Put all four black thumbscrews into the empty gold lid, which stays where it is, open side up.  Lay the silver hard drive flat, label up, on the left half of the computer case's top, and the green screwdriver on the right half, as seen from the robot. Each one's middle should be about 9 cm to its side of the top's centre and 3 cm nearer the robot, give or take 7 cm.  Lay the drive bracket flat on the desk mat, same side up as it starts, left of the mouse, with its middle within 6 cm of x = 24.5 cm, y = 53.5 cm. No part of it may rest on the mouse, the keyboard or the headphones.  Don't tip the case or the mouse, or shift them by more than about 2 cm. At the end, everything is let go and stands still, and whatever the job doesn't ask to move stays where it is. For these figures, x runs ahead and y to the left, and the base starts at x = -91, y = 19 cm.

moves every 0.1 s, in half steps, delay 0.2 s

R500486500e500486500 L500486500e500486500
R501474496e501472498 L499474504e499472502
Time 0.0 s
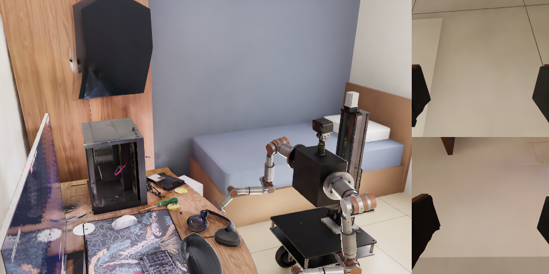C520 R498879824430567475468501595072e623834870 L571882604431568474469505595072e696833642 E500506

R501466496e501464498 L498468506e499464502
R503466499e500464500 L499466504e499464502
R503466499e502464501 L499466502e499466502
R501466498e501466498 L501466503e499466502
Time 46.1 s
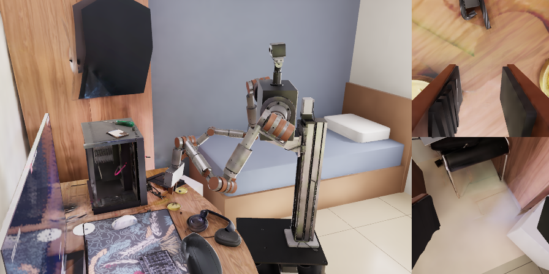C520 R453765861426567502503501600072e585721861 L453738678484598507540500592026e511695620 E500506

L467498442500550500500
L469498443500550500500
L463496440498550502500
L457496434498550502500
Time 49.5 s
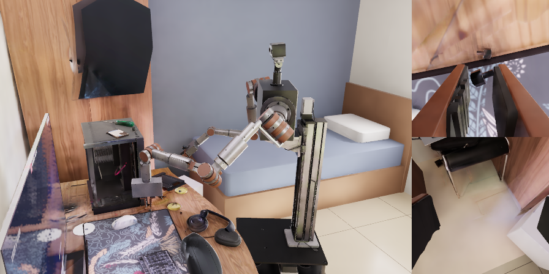C520 R452765861426567502503501600072e585721861 L428739645498598518599500511015e499672601 E500506

L527498525500492500490
L546502542500490500490
L561502557500486500490
L576502570502482500490
L582502580502480500490
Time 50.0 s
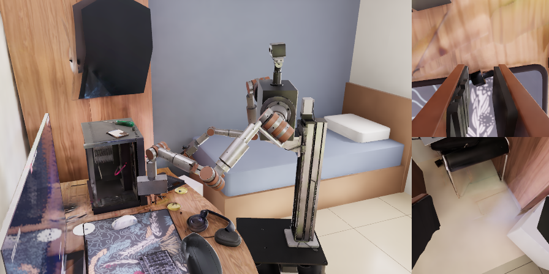C520 R452765861426567502503501600072e585721861 L435738652496598518598500519015e502676600 E500506

L580504588500480500490
L577502594500478500490
L569500601500478500490
L563500605500478500490
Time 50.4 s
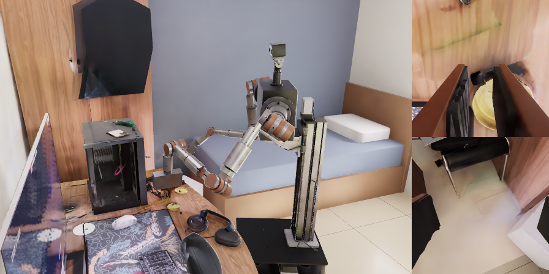C520 R452765861426567502503501600072e585721861 L451738669493598517593501536015e507685604 E500506

L555500603502480500490
L549500598502482500490
L536510574500486500490
L527520553500490500490e518526549
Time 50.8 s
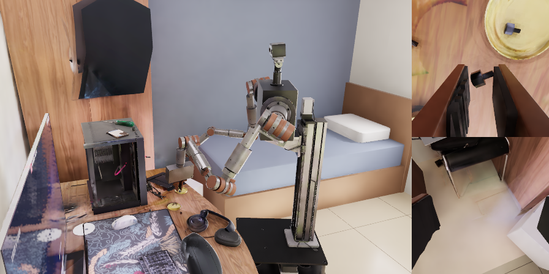C520 R452765861426567502503501600072e585721861 L464738690490598515586501552015e510693617 E500506

L515528527e521522525
L506532510
L500520500500500500514
L502506500500500500512
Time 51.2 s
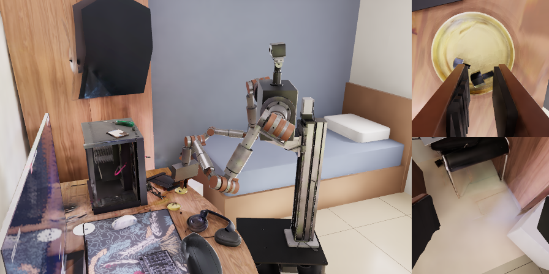C520 R452765861426567502503501600072e585721861 L468743700489598515582500557015e512698627 E500506

hold
hold
hold
hold
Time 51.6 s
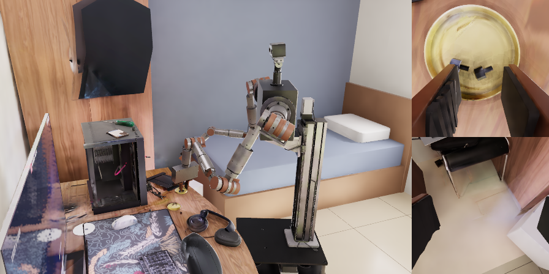C520 R452765861426567502503501600072e585721861 L469745700489598515582500557028e513698627 E500506

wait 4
L498480500
L500462498
L484460469500508500500
L469468439498514500500
L456482412496516500500
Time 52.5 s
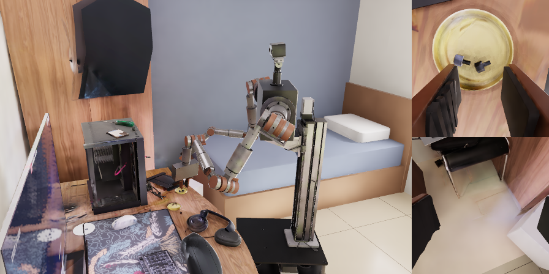C520 R452765861426567502503501600072e585721861 L469740698490598515583500555028e512697625 E500506

L453492398496518498500
L448496392496518498500
L447496395496520498500
L441496397496520498500
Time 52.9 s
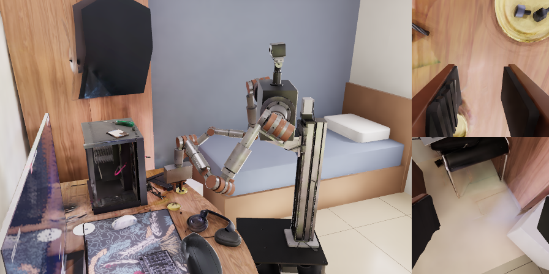C520 R453765861426567502503501600072e585721861 L460737680493599514590500543027e508690613 E500506

L435496401496520500500
L424498416496516500500
L414500430498512498500
L422500454498510498500
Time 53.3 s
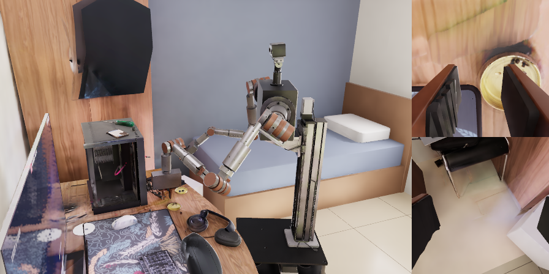C520 R452765861426567502503501600072e585721861 L447737659496599512596500528027e505681602 E500506

L431498471498508500500
L451498484
L467498490500502500500
L484498497
